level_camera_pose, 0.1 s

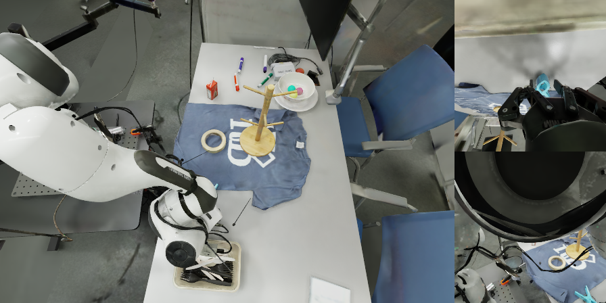R -89 835 179, 6 87 50, -99 0 12, 58. Camera 856, 0 89 45, 100 0 0
R478709295506587550401500512058

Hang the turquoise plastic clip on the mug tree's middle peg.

R478709295506587550401500512056
